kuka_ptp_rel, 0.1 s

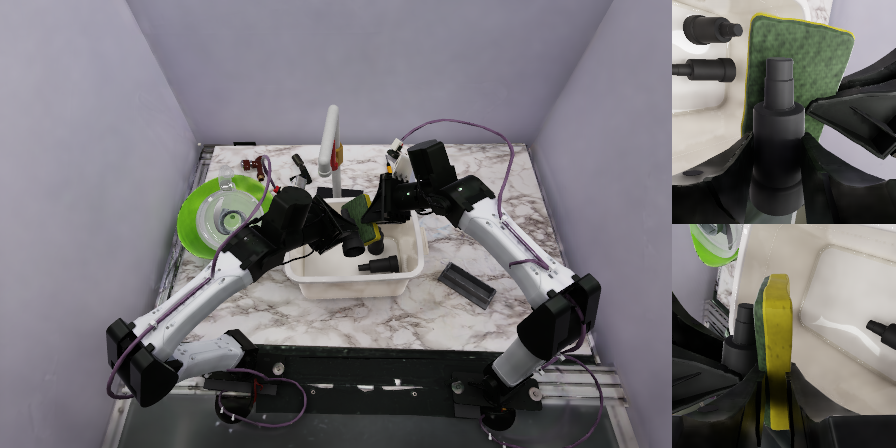R joints 34 95 94 -42 -28 32, 296 21 275, 25 76 -60, 37 -64 -67, 13. L joints -36 63 60 -28 3 -70, 260 70 271, 66 -53 -53, 19 -56 81, 37. Camera -162 30 974, 53 8 -85, 10 -99 -3

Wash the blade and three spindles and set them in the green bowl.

R: PTP_REL {A1 0.61, A2 -2.73, A3 -3.04, A4 0.20, A5 0.34, A6 0.33}
R: GRIP(0.0)
L: GRIP(0.0)
